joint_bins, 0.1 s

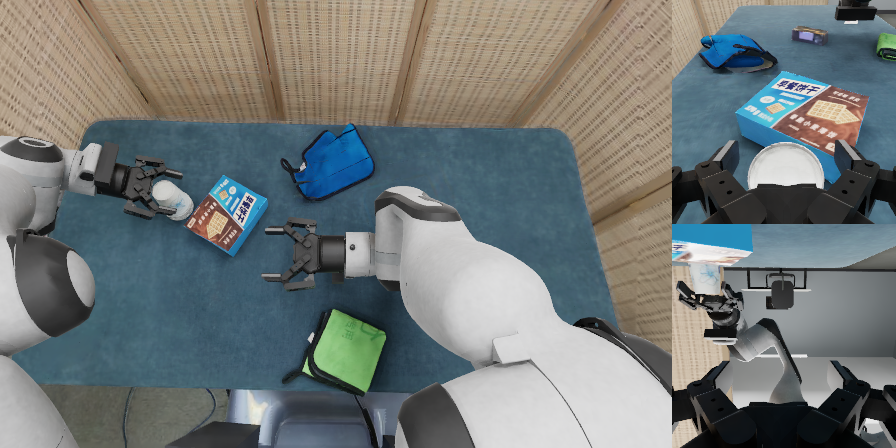R joints 24 30 -7 -128 104 92 -23, 447 136 173, -7 100 0, -100 -7 0, 85. L joints 19 50 16 -86 -61 88 99, 600 387 89, 6 -86 -50, -100 -7 0, 85. Camera 251 -3 873, 36 1 -93, 8 -100 2

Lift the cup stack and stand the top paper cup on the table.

128 128 128 128 128 128 128 255 128 128 128 128 128 128 128 245
